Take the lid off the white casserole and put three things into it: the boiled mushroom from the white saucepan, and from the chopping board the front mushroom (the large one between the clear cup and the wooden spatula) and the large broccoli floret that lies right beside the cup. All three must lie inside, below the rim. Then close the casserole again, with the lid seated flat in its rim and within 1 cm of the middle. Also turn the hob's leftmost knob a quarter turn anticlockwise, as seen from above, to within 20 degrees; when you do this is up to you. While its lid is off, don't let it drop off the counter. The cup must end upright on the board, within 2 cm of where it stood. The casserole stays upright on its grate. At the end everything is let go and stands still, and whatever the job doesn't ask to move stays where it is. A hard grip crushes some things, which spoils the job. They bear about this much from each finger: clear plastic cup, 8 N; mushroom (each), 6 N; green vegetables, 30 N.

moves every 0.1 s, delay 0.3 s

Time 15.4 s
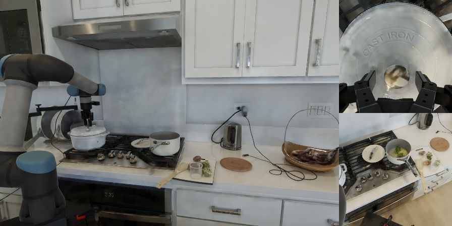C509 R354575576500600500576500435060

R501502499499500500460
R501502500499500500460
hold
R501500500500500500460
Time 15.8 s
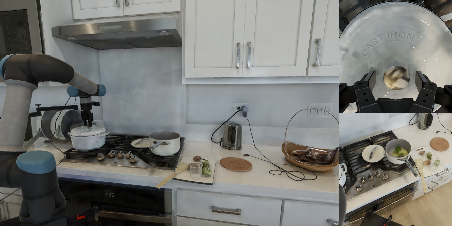C509 R354576576500600500576500435060

R501498499500500500464
R501498499500500500464
R501498499500500500464
R501498499
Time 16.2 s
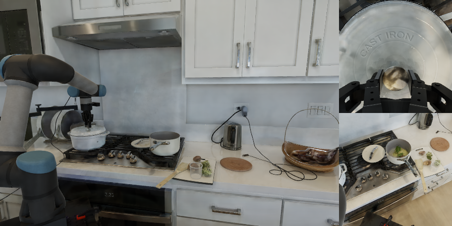C509 R354577575500600499576500435036

R501498499
R501498499
R501498499
R501494499
R501490499
R501486499
R501483500
R501481501
R501479502
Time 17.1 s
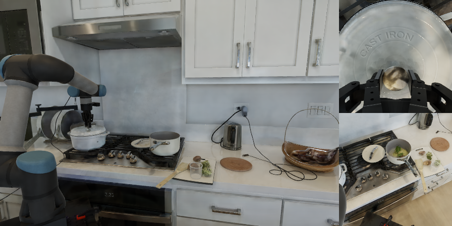C509 R354577575500600499576499435036

R501480502
R500481502
R500483502
R500485502
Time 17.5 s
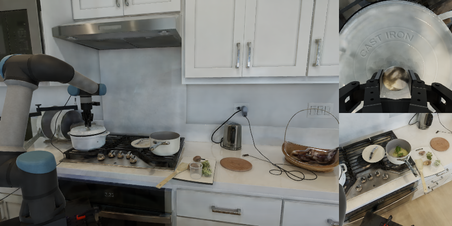C509 R355575575500600497576499435036

R500486503
R500487503
R500488503
R500491502
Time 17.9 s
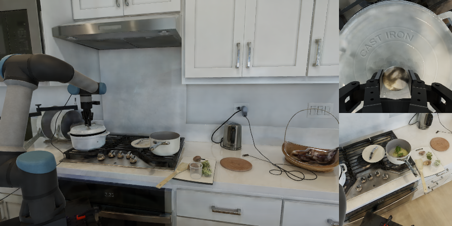C509 R355574575500600497576499435036

R500495501
hold
hold
R500502500
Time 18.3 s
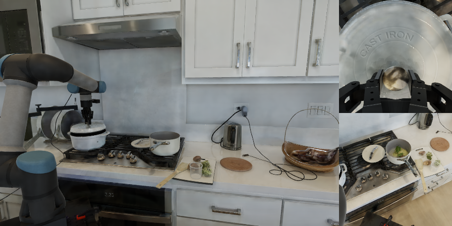C509 R355571575500600499576500435036

R500503500
R500503500
R503502504
R512500516500498500490
R525498534500495500490
R543496553500492500490
R560496570500489500490
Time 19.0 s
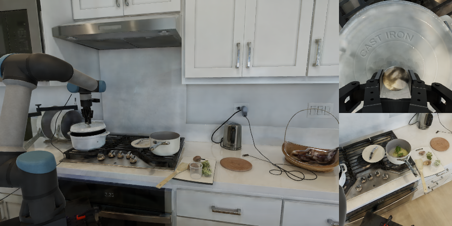C509 R355570576500600500576500435036

R576497580499487500490
R588500584499485500490
R595504582499484500490
R597508574499485500490
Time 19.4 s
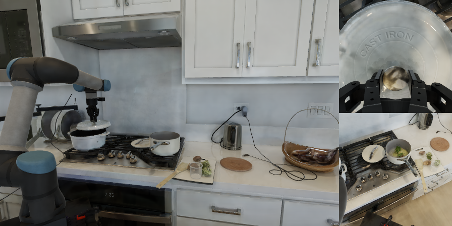C509 R363568587500600500579500439036

R592511563499486500490
R580512549499488500490
R561511534500491500490
R541510521500494500490
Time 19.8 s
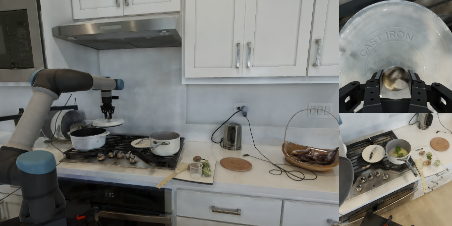C509 R384568607500600500586500450036

R524508511500496500490
R513506505
R507505502
R504504501
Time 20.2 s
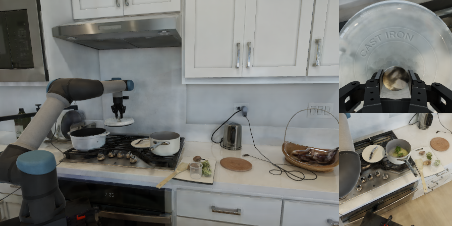C509 R400570617500600500590500457036

R502504500
R501504500
R501503500
hold
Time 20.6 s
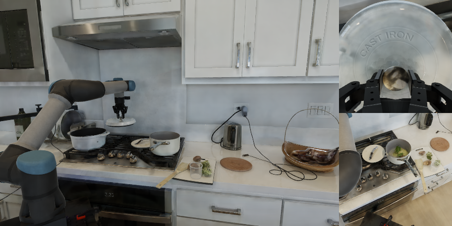C509 R402570618501600501591500458036

hold
hold
hold
hold
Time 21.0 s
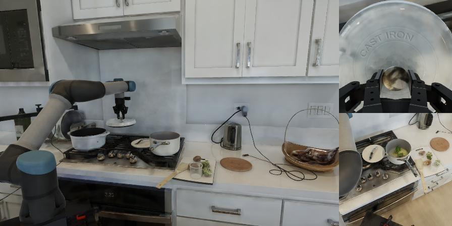C509 R402571618500600500591500459036

R500517502
R500557503
R500596502
R499607499
R498587497
R498559496
R498534497
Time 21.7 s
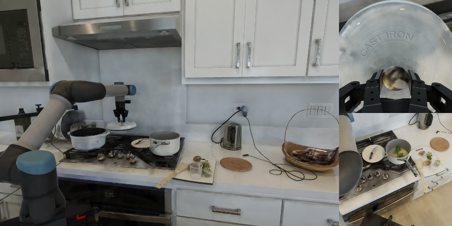C509 R403582619500600500591500459036

R499517498
R499509499
R499505499
hold
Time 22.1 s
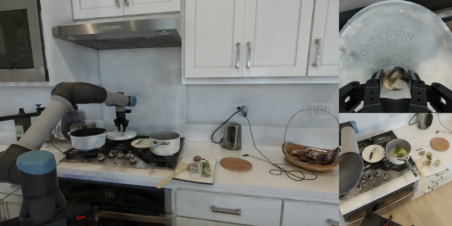C509 R403598618500600500591500459036

hold
R499498500
R499497500
R499497500
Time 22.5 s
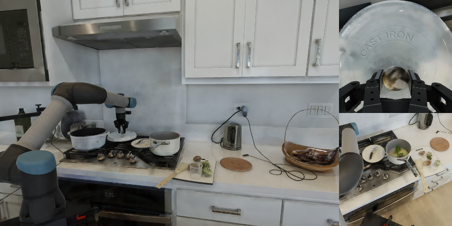C509 R403600618500600500591500458036

R500498500
R500499501
R500500501
R500501501
R500502501
R500503501
R500504501
R500505500
R500506500
R500507500
R500507500
R500507500
R500507500
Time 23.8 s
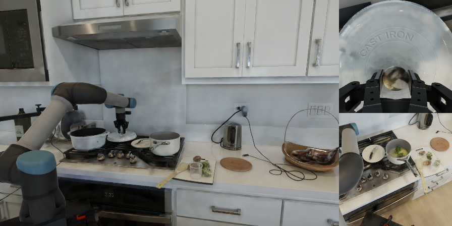C509 R402601618500600500591500458036

R500507500
R500508500
R500508500
R500509499
